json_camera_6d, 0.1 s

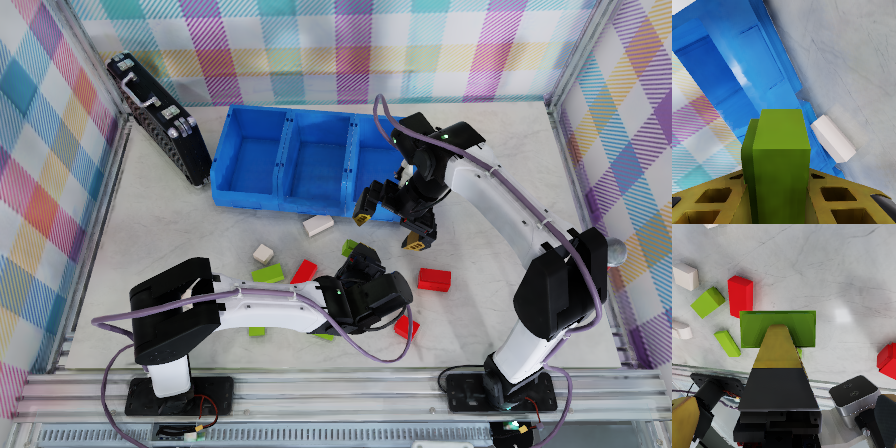R 88 15 865, -43 56 71, 88 44 19, 92. L 44 62 929, 8 -51 85, -47 73 49, 23. Camera 950, -2 -50 -87
{"right": {"position": [0.088, 0.015, 0.865], "rotation": [0.209, -0.706, 0.676, 0.880, 0.438, 0.185], "gripper": 0.092}, "left": {"position": [0.044, 0.062, 0.929], "rotation": [0.878, 0.442, 0.182, -0.472, 0.735, 0.488], "gripper": 0.023}}

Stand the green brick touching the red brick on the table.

{"right": {"position": [0.081, 0.014, 0.865], "rotation": [0.194, -0.698, 0.689, 0.868, 0.450, 0.212], "gripper": 0.092}, "left": {"position": [0.052, 0.042, 0.900], "rotation": [0.885, 0.425, 0.190, -0.442, 0.640, 0.629], "gripper": 0.000}}
